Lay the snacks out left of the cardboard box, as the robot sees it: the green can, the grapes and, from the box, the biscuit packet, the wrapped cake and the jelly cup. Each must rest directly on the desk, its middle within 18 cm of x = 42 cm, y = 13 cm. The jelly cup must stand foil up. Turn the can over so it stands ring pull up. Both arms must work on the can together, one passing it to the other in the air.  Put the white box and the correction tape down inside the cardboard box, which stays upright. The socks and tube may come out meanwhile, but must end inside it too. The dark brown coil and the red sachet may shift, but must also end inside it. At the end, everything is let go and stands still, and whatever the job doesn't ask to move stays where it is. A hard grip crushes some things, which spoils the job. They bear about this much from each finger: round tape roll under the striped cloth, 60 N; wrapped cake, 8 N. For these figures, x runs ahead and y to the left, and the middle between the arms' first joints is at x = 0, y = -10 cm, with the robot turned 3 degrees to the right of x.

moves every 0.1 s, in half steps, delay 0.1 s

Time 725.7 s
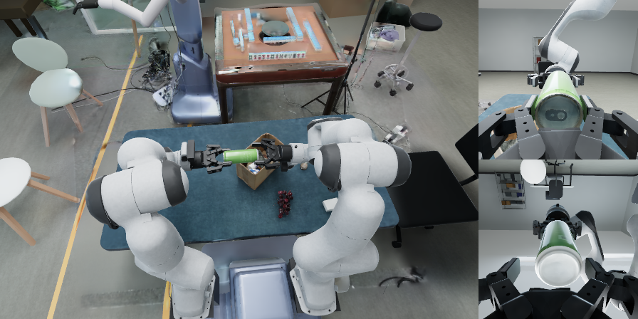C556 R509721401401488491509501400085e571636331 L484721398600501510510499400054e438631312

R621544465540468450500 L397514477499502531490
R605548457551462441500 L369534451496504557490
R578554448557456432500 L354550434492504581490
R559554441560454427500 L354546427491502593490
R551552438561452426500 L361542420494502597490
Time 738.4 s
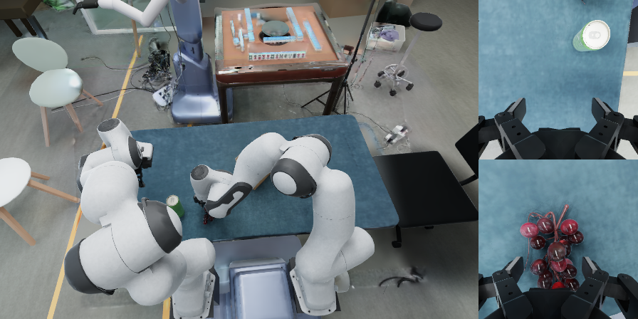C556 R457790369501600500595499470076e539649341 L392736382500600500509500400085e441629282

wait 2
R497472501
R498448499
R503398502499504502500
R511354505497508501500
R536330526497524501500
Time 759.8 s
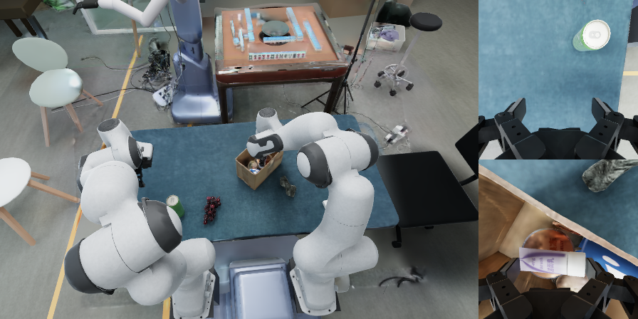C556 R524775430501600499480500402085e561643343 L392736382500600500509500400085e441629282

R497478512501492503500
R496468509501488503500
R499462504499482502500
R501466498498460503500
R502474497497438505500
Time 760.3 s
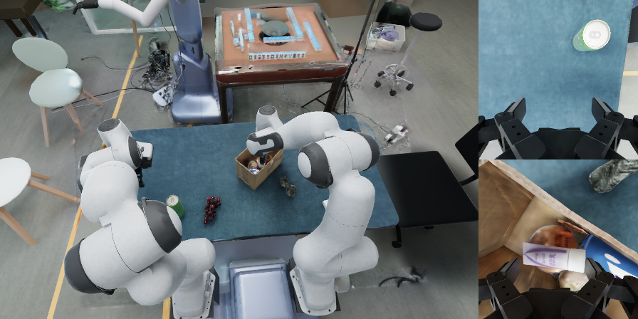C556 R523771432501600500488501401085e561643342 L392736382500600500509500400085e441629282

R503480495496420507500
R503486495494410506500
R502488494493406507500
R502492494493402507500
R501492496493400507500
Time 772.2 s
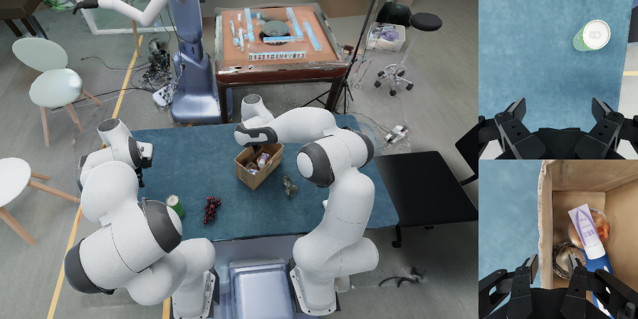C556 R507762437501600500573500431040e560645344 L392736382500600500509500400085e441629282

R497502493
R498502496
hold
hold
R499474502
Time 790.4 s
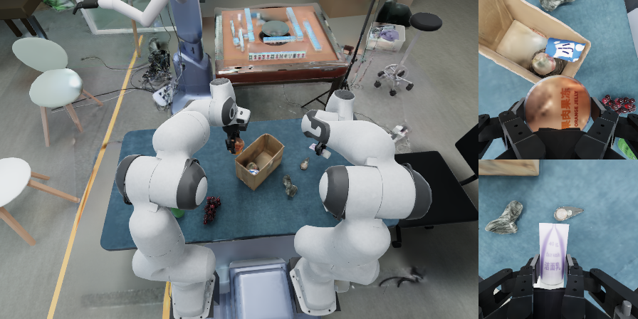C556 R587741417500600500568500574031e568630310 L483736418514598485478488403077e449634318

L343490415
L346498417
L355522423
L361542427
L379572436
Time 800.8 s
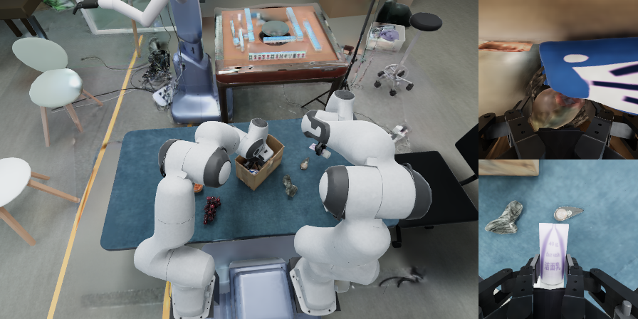C556 R587741417500600500568500574031e568630310 L508788421491599491436487424070e463654347

L497498501499500497492
L497498501498500499493
L498502496
hold
hold
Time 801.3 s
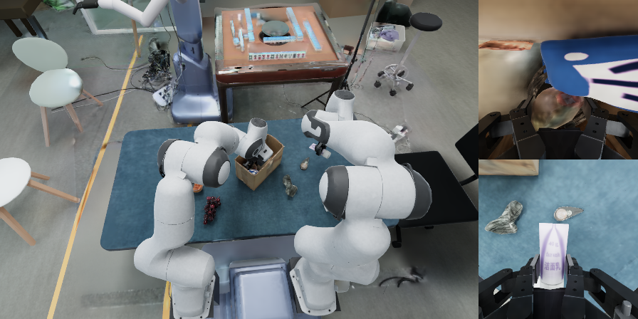C556 R587741417500600500568500574031e568630310 L507788422492599491436488424062e462654347

hold
hold
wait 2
L499496502
L498490506
L498478511502500504500
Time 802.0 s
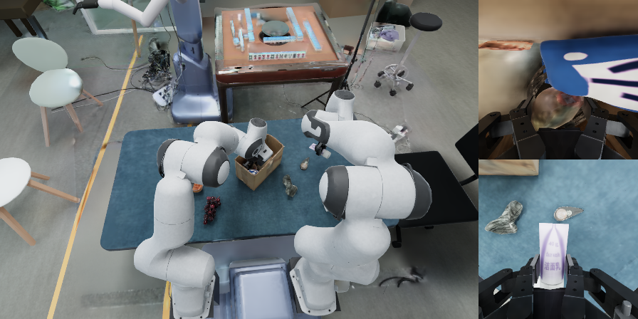C556 R587741417500600500568500574031e568630310 L507787421492599491436488424062e462653347

L498468513504500505500
L502448518506500506500
L506430523507500504500
L511412524505500503500
L513402523
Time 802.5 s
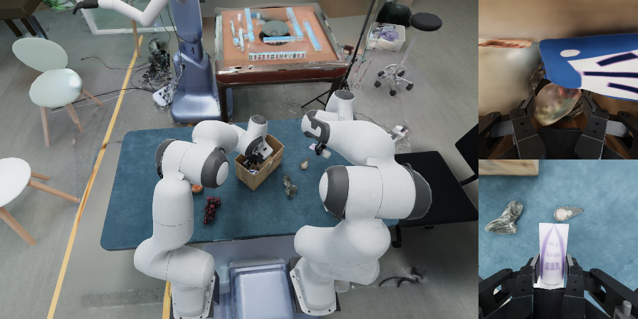C556 R587741417500600500568500574031e568630310 L507781422490599491436487424062e461651344

L514390519
L512380515
L512374511
L512370508
L513372506
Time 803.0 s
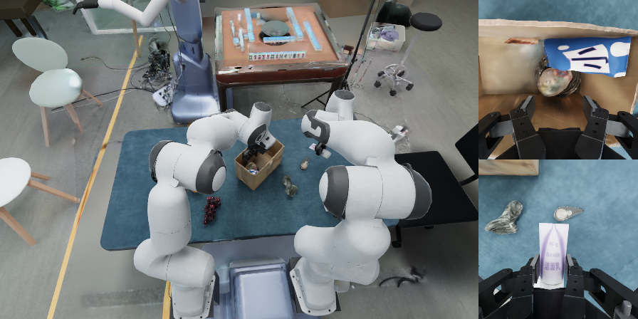C556 R587741417500600500568500574031e568630310 L507761424487599493436486424062e460645337

L514376504
L514398504499500494500
L515420503499500494500
L517452504498500492500
L518474502498498492500
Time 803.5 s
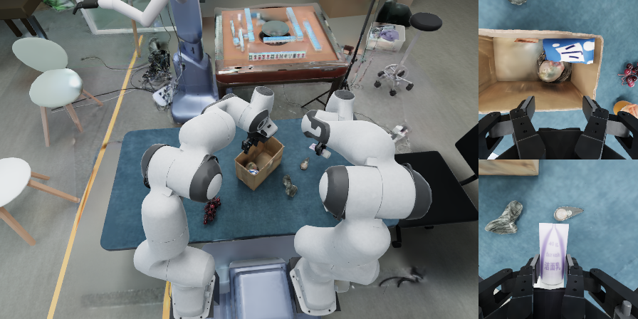C556 R587741417500600500568500574031e568630310 L506743424486599494436486425062e459640331

L517488504498498492500
L517492504497498493500
L517492504497498493500
L517492504498498492500
L516492506499498494500
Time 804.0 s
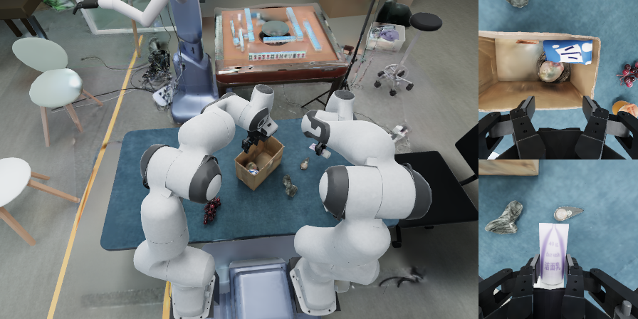C556 R587741417500600500568500574031e568630310 L507743424487599493436486424062e458640330

L510494507
L506496506
L503500502
L502504501
L502504501
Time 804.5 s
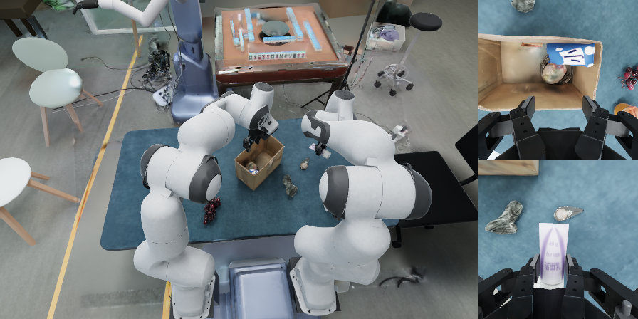C556 R587741417500600500568500574031e568630310 L508742425489599493436487424062e458640330

L502504501
L502504501
L502504501
L502504501
L502504501
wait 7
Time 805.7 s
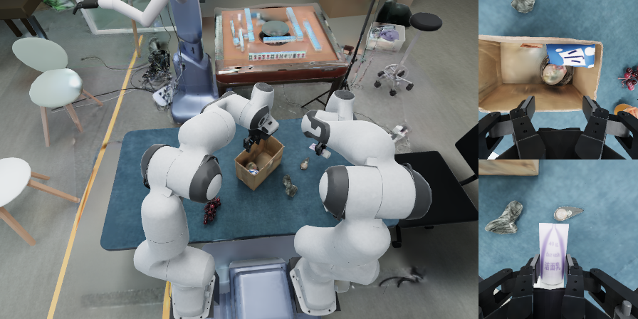C556 R587741417500600500568500574031e568630310 L509742425489599492436487424062e459640331

hold
L498510499501516498507
L499520497501534498507
L498534492501554498506
L498546489504566498500
L496552485506572499500
L492552483507572500500
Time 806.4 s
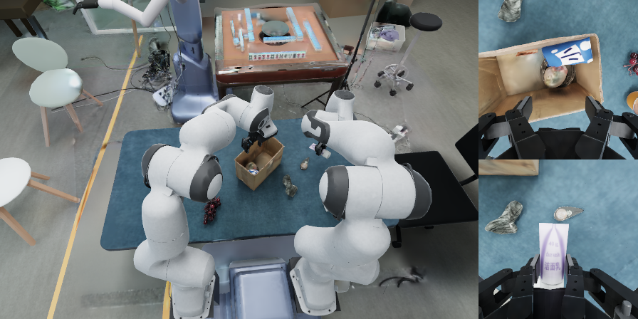C556 R587741417500600500568500574031e568630310 L510747424490599494416489447069e459641331

L490556486506558502500
L488560489508542503500
L484584494508524503500
L487608498506514502500
L487626498505508503500
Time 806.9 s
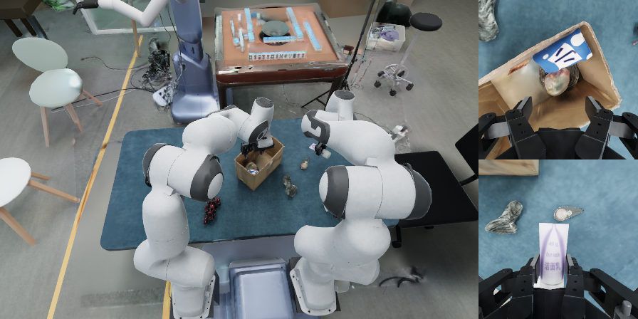C556 R587741417500600500568500574031e568630310 L510759422490599498406490469069e460643334

L488634499505506503500
L489622502505504503500
L489606502506502502500
L489580502506500502500
L491560503506500502500
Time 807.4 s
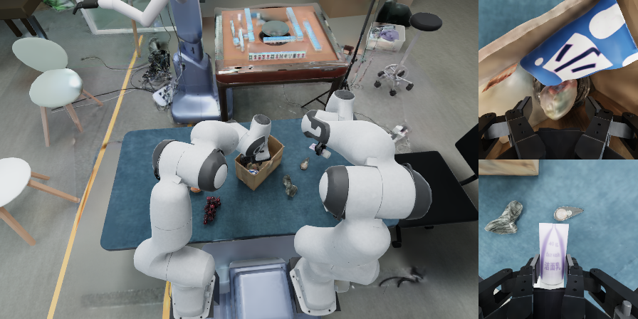C556 R587741417500600500568500574031e568630310 L508782422490599497405489471069e461650343

L491542503508500503500
L495532504508500503500
L497518505509500501500
L499508504509502501500
L499502504508502503500
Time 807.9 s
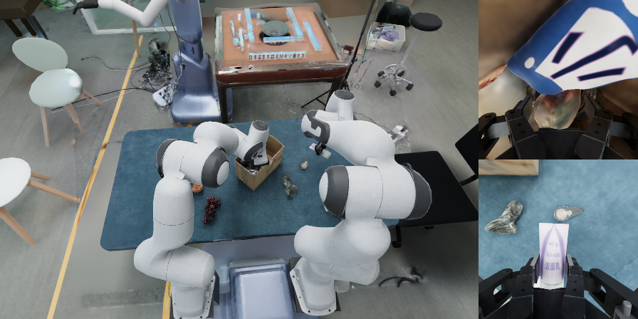C556 R587741417500600500568500574031e568630310 L507788422490599497405489471069e462653346

L499500502508502503500
L499500502508500503500
L499500502508500503500
hold
L498500496
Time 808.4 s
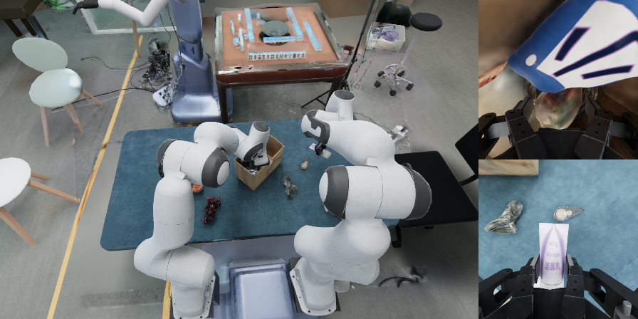C556 R587741417500600500568500574031e568630310 L507788423489599499405489471069e462653346

L496500495
L496498495
L497496498
L497496498
L497496498
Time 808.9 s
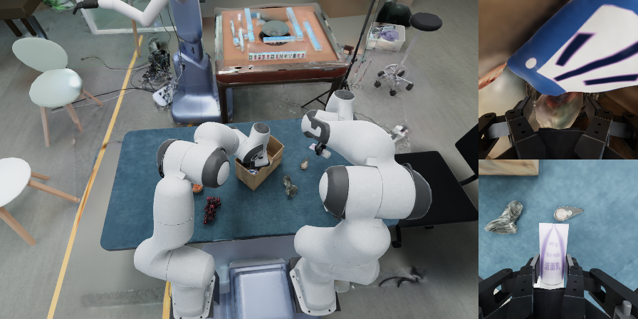C556 R587741417500600500568500574031e568630310 L507788422489599500405489471069e462653346

L497496498
L497496498
L497492498500500500483
L497490498500500500483
L495490497500500500485
L492496494
L493498493
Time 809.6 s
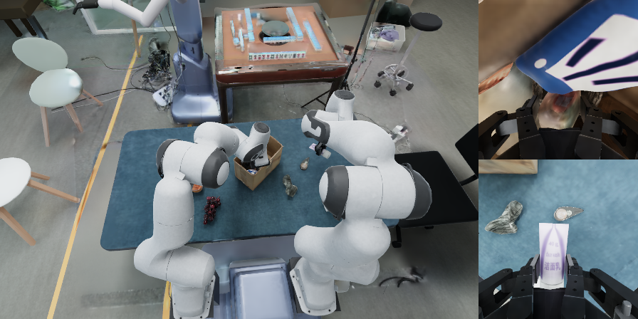C556 R587741417500600500568500574031e568630310 L508787423489599501405490471052e462652346

L493498496
L493498496
L493498496
L493498496
L495498497
L497498498
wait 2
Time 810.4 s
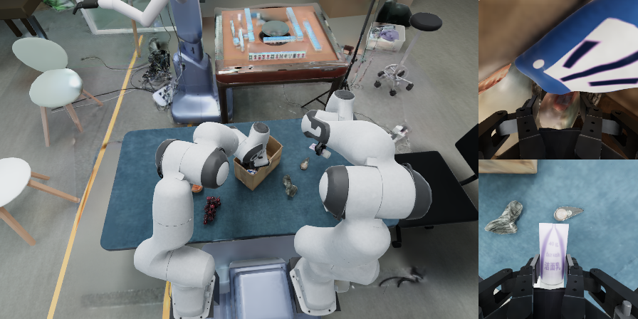C556 R587741417500600500568500574031e568630310 L507787422489599501405489471052e462652345

hold
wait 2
L503496499
L503492499
L504492501
L506492502
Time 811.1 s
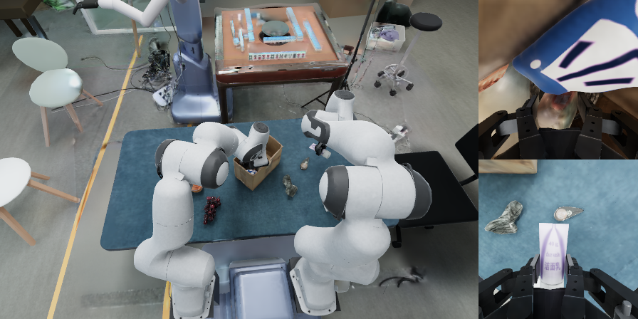C556 R587741417500600500568500574031e568630310 L506787422488599500405488470052e462652345

L508494503
L508494503
L508494503499502497491
L508494503499502497491
L506496502499500497492
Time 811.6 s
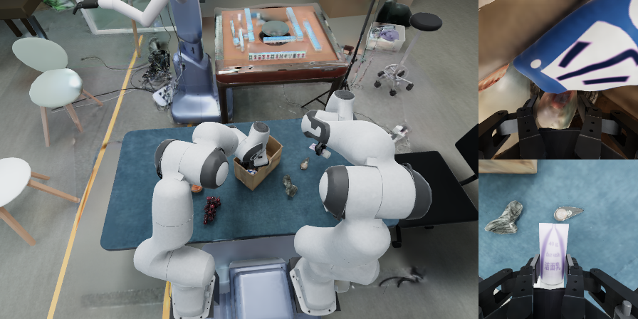C556 R587741417500600500568500574031e568630310 L507786422488599500405489471043e461652345

L503498502
hold
hold
L504500501
L504500501
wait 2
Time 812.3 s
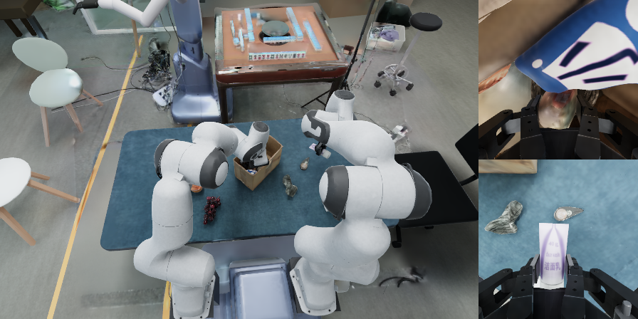C556 R587741417500600500568500574031e568630310 L507786422489599500405489471043e461651345

hold
hold
hold
L502500501500502500494
L502502501500502500494
L502502501500500500495
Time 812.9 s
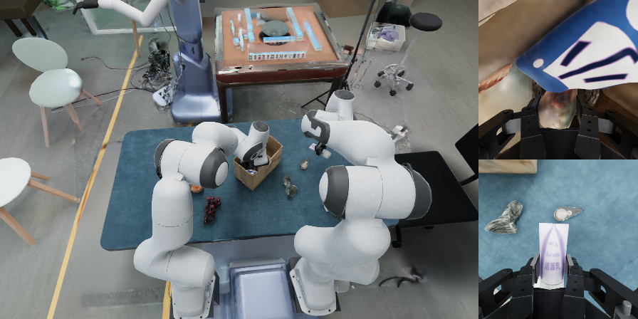C556 R587741417500600500568500574031e568630310 L507786422489599500405489471037e461651345

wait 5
L501494503
L498484506
L496470509
L494458513
L494434513
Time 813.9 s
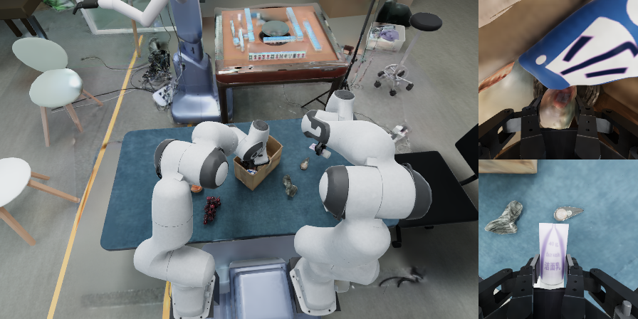C556 R587741417500600500568500574031e568630310 L507784423490599500405490470037e461650344

L495416511
L494398506
L493388500
L491378496
L490372493
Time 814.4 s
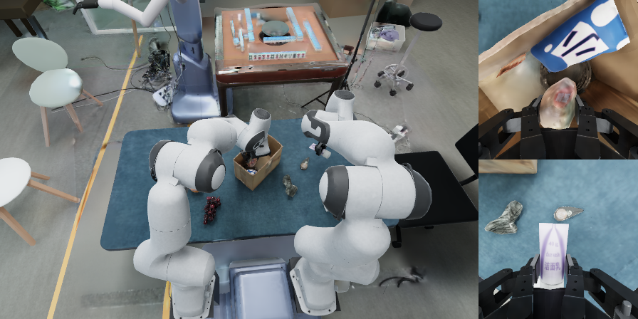C556 R587741417500600500568500574031e568630310 L508767426490599500405490470037e459646338

L487374494
L487376494
L487400494
L489422495
L489458495
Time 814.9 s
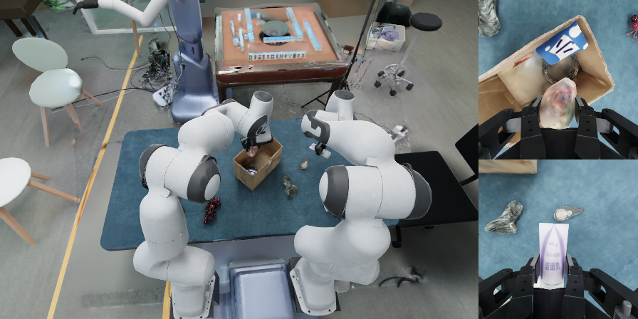C556 R587741417500600500568500574031e568630310 L508745426490599501405490470037e457640330

L489484495
L491498496
L491502496
L491502496
L489502498
L491502499
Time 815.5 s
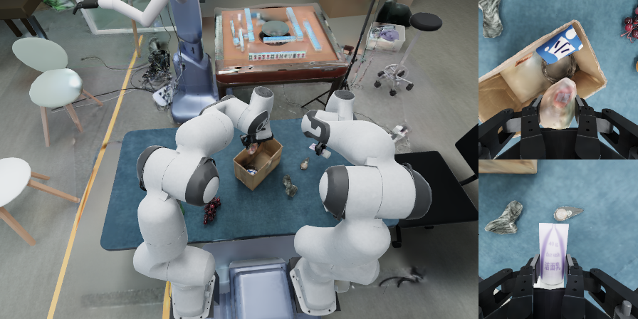C556 R587741417500600500568500574031e568630310 L508742425489599500405490471037e457639328

L494502498
hold
hold
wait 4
L474504495497488505500
L451506491492474509500
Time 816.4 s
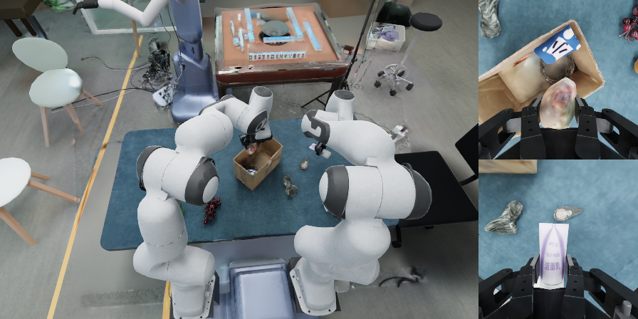C556 R587741417500600500568500574031e568630310 L507743425489599499405489471037e456639328

L410510488483452515500
L379512487480434520500
L362512487476422522500
L359512492475418524500
L365524494475416524500
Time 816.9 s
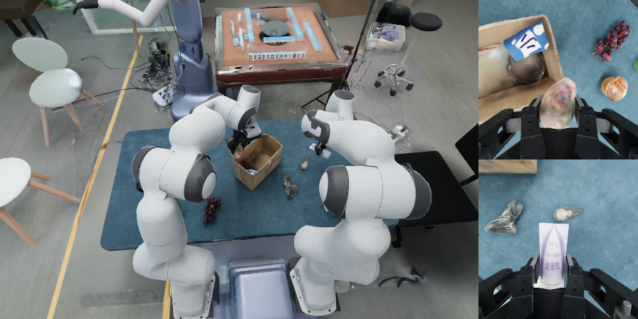C556 R587741417500600500568500574031e568630310 L484745419481596479424472441037e454639330

L371538499475418524500
L384566502475422524500
L392588503476428522500
L413614507480440520500
L431632510483450518500
